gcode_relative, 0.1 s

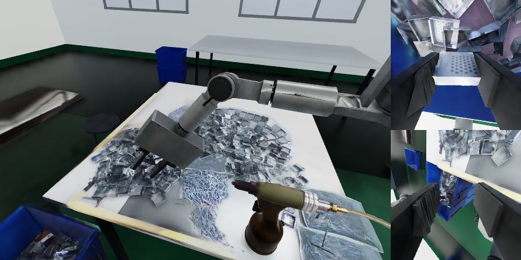R 594 125 243, 2 60 -80, 0 -80 -60, 43. L 331 541 -101, -34 -23 -91, 81 -57 -16, 40. Base. Camera 251 -2 624, 81 -1 -59, 1 -100 3

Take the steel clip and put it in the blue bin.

T1 G91 G1 X25.4 Y-57.5 Z-29.9 A-4.7 B-0.3 C-3.2 S43.7
T2 G91 G1 X0.0 Y0.0 Z0.0 A0.0 B0.0 C0.0 S28.9
